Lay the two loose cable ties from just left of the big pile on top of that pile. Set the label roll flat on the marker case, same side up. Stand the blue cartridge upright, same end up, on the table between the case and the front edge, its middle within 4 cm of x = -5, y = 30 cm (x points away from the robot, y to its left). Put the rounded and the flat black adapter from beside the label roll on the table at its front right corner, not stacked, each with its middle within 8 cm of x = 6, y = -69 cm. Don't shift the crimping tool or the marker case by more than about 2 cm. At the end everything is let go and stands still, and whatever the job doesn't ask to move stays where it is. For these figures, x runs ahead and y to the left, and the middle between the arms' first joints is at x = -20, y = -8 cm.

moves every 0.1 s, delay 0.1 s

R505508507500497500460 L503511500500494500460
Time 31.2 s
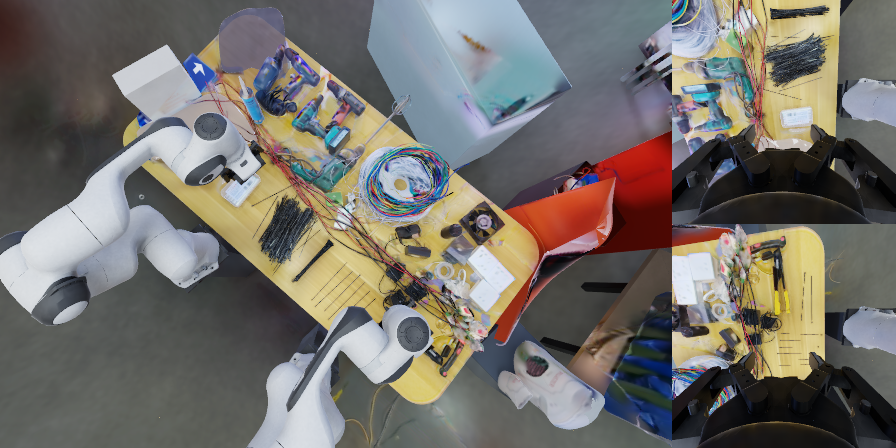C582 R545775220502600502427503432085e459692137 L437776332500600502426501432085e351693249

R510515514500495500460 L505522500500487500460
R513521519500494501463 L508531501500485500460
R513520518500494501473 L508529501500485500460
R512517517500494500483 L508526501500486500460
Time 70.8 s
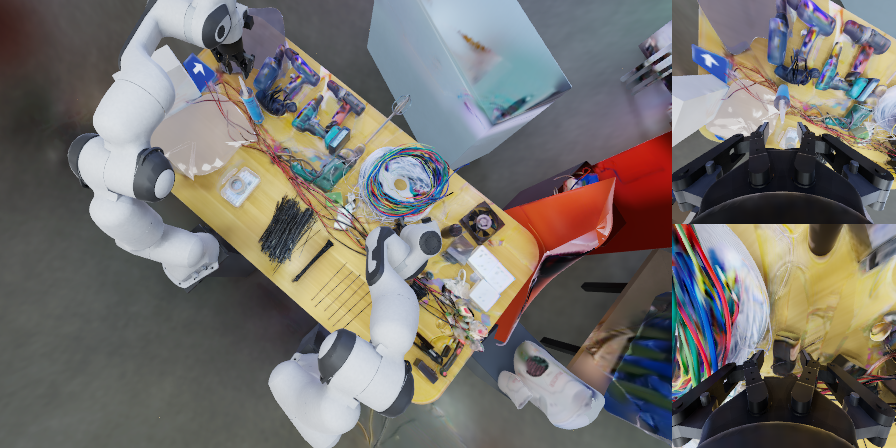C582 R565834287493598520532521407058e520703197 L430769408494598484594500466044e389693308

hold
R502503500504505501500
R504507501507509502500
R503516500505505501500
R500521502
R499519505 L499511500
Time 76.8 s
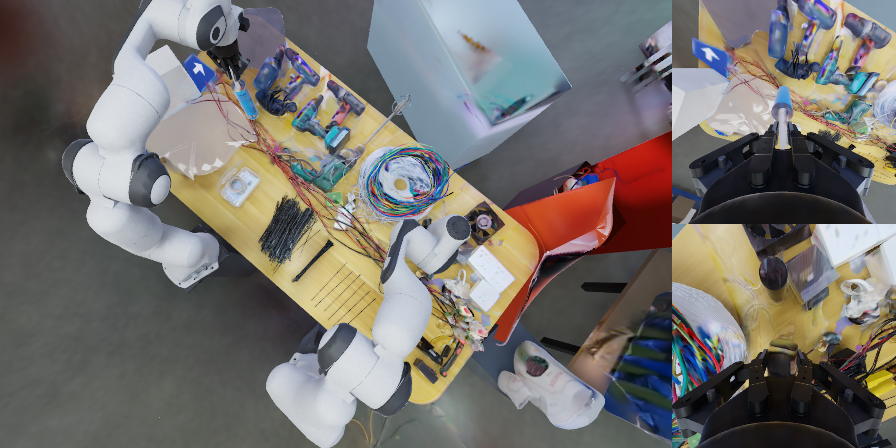C582 R586822277499600500521500402043e519703198 L427765402494598483594499466014e388690302

R499497474500506499490 L491499476
R499499473500506500490 L490500475
R500499471501506500490 L490499474
R500499471501506499490 L489499474
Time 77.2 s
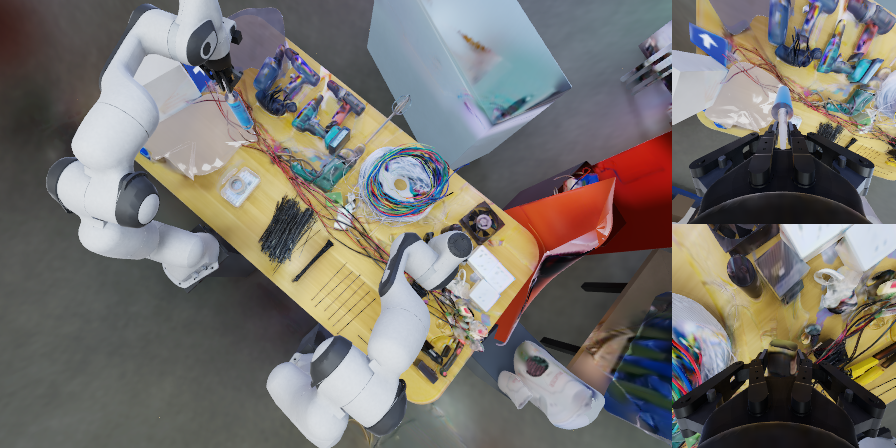C582 R586820265499600500512500401043e515698192 L422764391494598483594499466014e384687291

R499500471500506499490 L490501475
R498501472500506500490 L490502475
R501500473500506500490 L490501475
R500500472500506500490 L490500475
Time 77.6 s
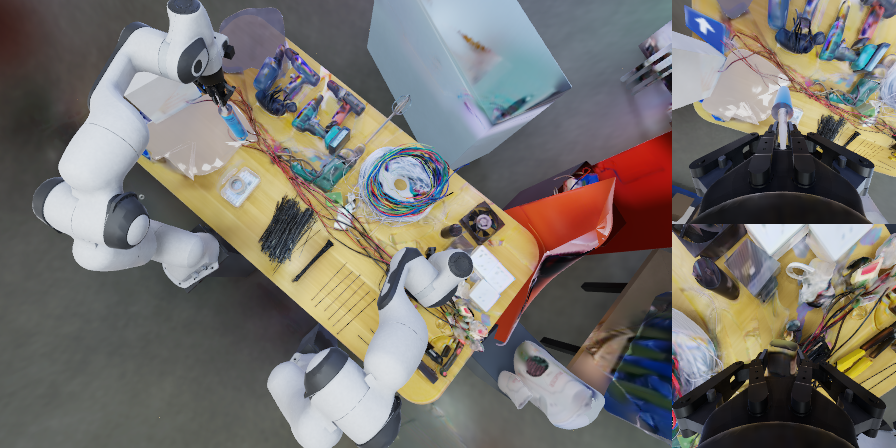C582 R585820253499600500503500400043e511694186 L418764380494598483594499466014e380685280

R499500472500506499490 L490500475
R499500472500506499490 L490501474
R500500471500506499490 L489500474
R501500472500506500490 L489500475
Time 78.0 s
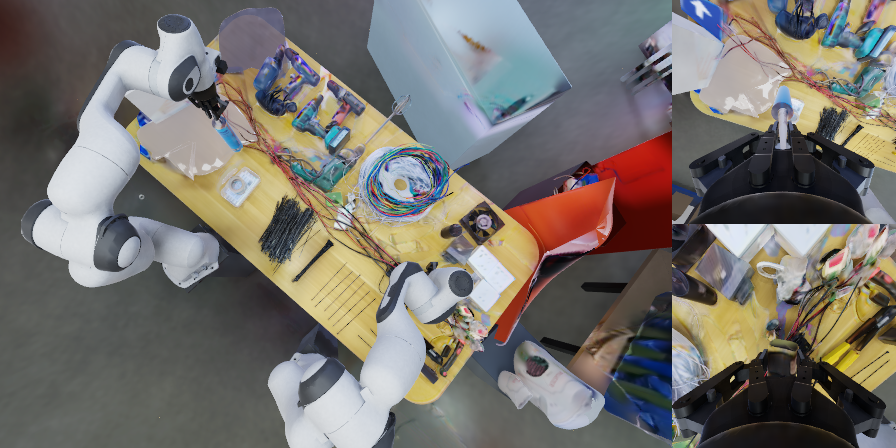C582 R585820241499600500494500400043e508691181 L413764369494598483594499466014e376685268

R500500472500506500490 L490500475
R499500472501506500490 L490500474
R499500472501506499490 L490500474
R500500472500505499490 L489499474
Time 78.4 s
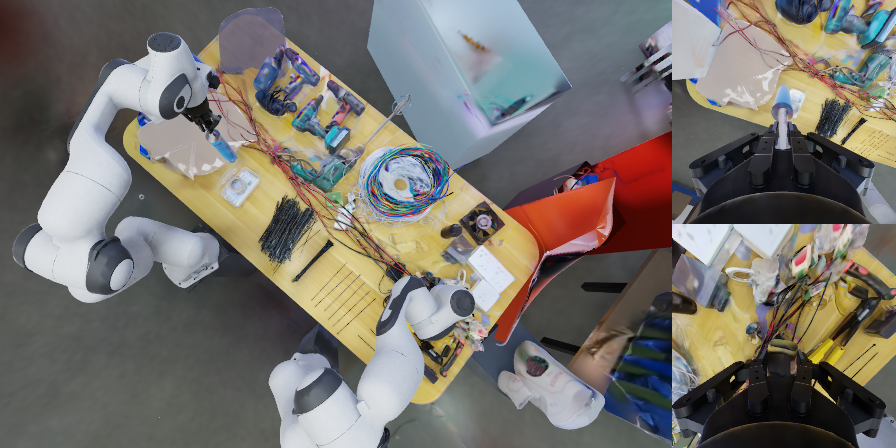C582 R585820229499600500485500401043e505689176 L408764358494598483594499466014e372687257

R500501472500505499490 L490500474
R501501472500506500490 L490500474
R500501471500506500490 L490500475
R500501472500506499490 L489499475
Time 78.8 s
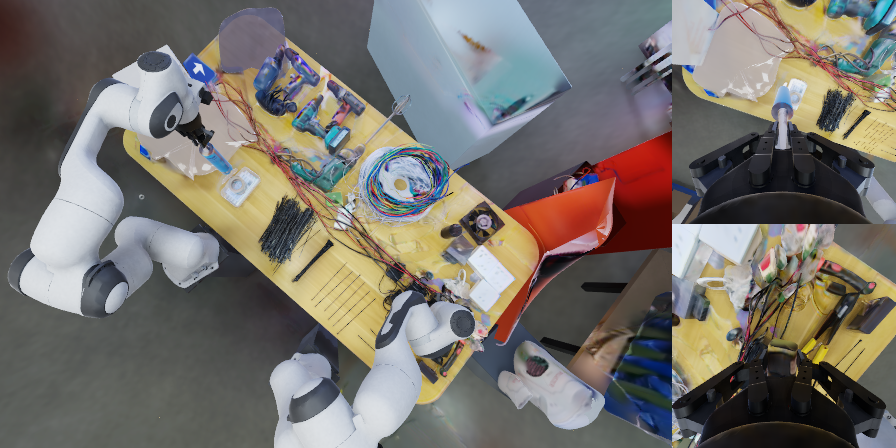C582 R584821216499600500476500403043e502688171 L404764347494598483594499466014e368691245

R499501472500506499490 L489499475
R499502471499506499490 L489499474
R501502471499506500490 L489500474
R501502472500506500490 L488500475
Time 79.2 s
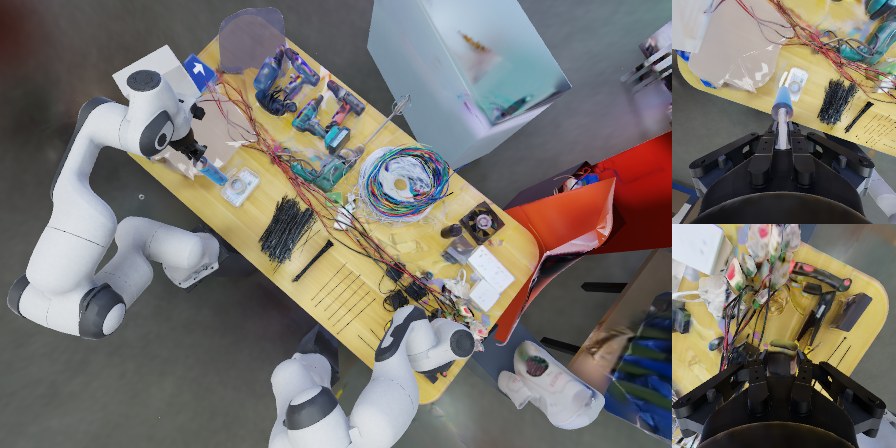C582 R584821204499600500467500406043e499686167 L399764336495598483594499466014e365697234

R501502471500506499490 L488500475
R500502472500506499490 L488499475
R499503472500506500490 L489501475
R500503472500506500490 L489503475
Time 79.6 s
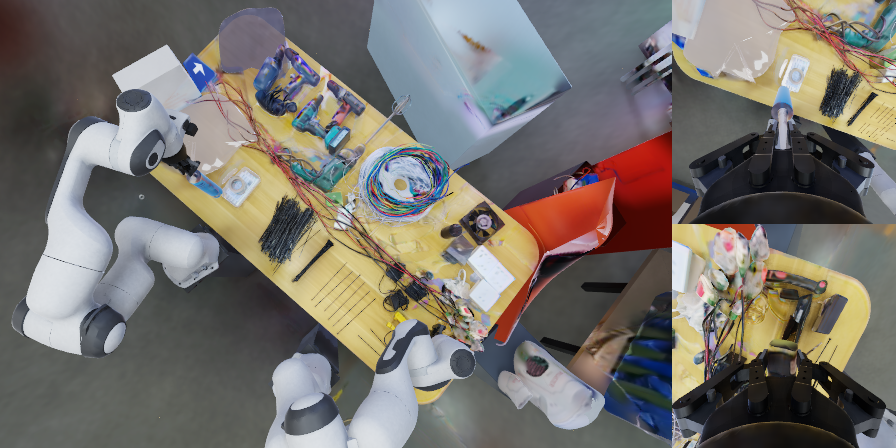C582 R584823192499600501458500409043e497686164 L395764325495598483594499466014e361705223

R501503471500506499490 L492511478
R500502471499506499490 L494517481
R500503472499506499490 L498522486
R501503472500506500490 L501522489
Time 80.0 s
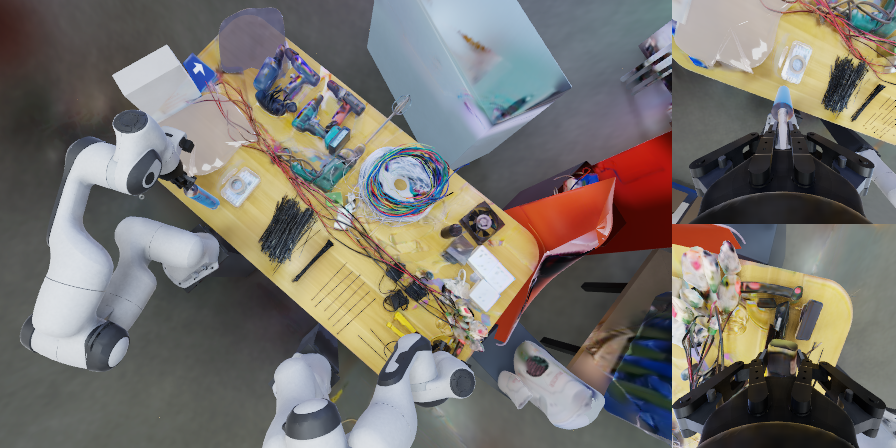C582 R583824180500600500449500414043e496686161 L392769316495598483594499466014e358714214

R500503472500506500490 L502519494
R500503471500506500490 L501516496
R501503472500505499490 L500513499
R501503472500505499490 L500511499
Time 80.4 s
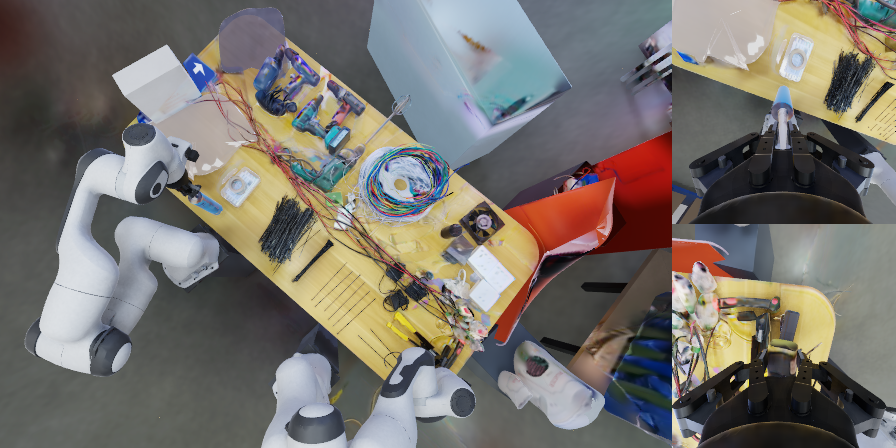C582 R583825170499600501442500418043e496686160 L392777313495598483594499465014e357719211

R500503471499506500490 L500509500
R500503471499506500490 L501507501
R501504471499506500490 L501505501
R501505471500506500490 L500505501
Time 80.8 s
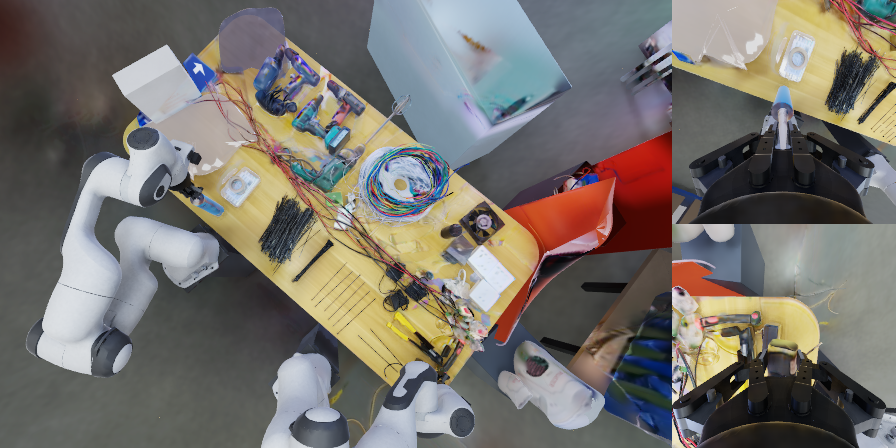C582 R583826156500600501434500425043e497686157 L392782312495598483594499465014e357720210

R501510474500504500490 L500505501
R502515477500503499490 L500505501
R502520485 L500504501
R502521491 L500503501
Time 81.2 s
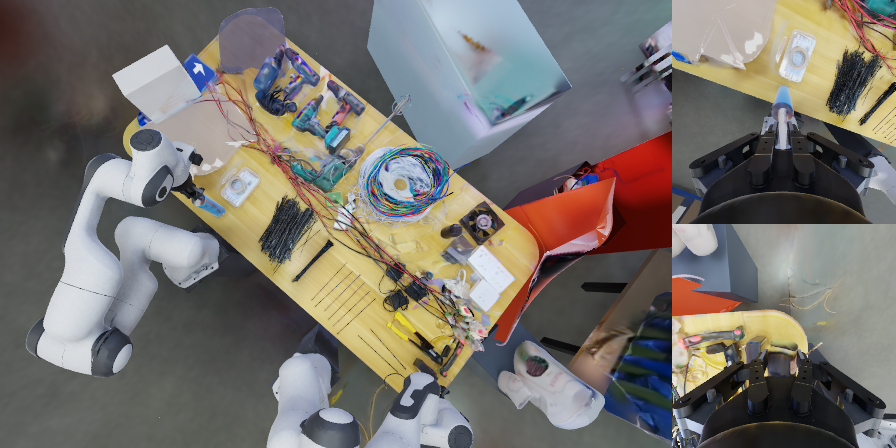C582 R582830146500600501430501429043e500686157 L392784312495598483594499466014e357720210

R502517495 L500502501
R503509498
R502507500
R502508500
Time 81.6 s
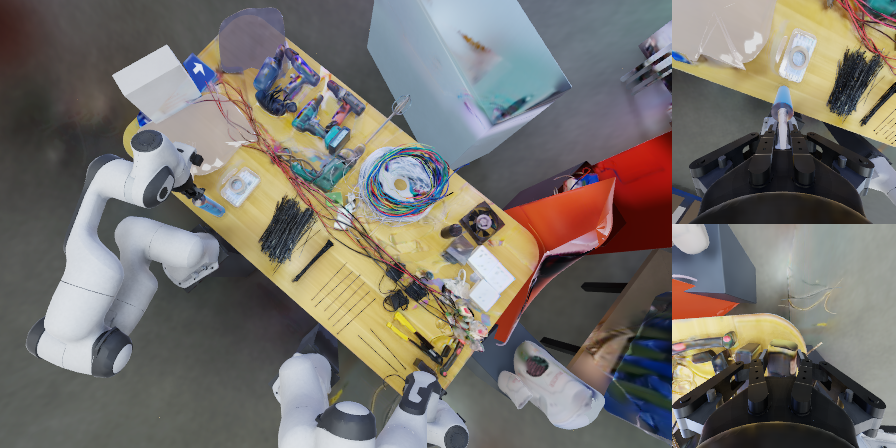C582 R582837144500600501430501429043e508689159 L392785312495598483594499466014e357720210

R501510499
R502509499
R502507500
R502507500
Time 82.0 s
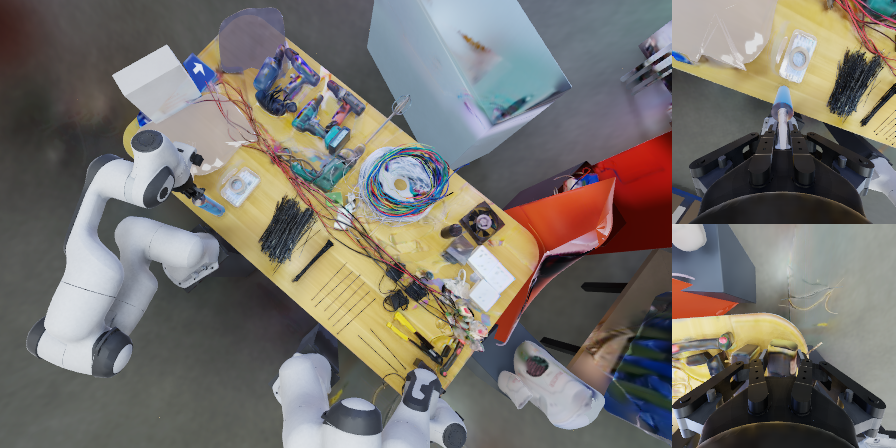C582 R582840144500600501430501429043e511690160 L392785313495598483594499466014e357720210

R502508499
R502505499
R502502499
hold
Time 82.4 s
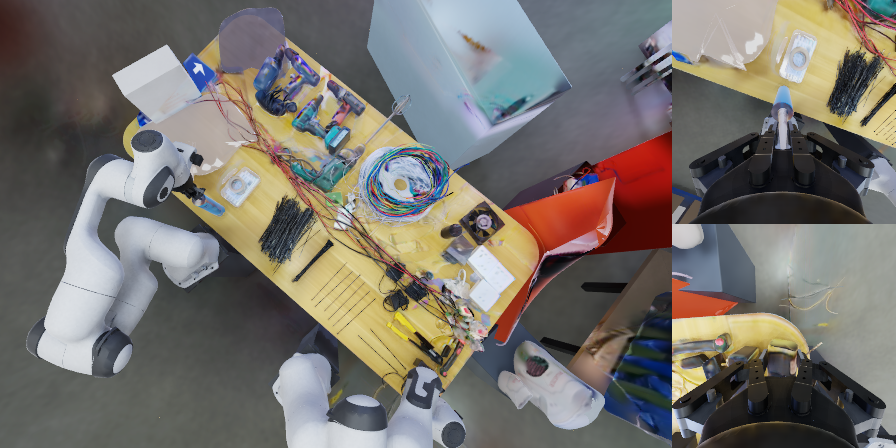C582 R582843144500600501430501429043e514691161 L392785313494598483594499466014e357720210

hold
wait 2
R501500499499500500515 L500500500500500500530
R501500499499500500515 L500499500500500500530
R500501500500500500515 L500500500500500500530
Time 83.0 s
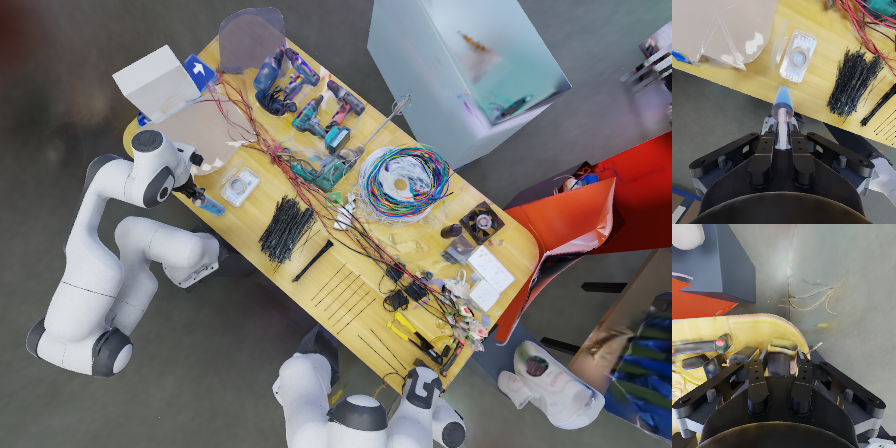C582 R582842144500600500430500429046e514691161 L392785313494598483594499466018e357720210

R500501500500500500509 L500501499500500500522
R500487500 L500488500500500500513
R500472500 L500473500
R499455501 L500457499
